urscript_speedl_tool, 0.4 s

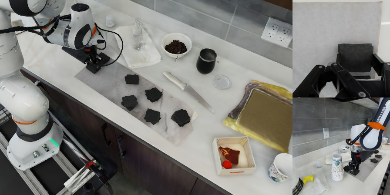R -259 1021 886, -1 100 -1, -79 0 62, 54. Camera 1043, 0 82 57, 100 0 0

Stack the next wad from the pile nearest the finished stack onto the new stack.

speedl(in_tool([-0.001, 0.001, -0.001, 0.00, 0.00, 0.00]), a=5)
rq_move(215)
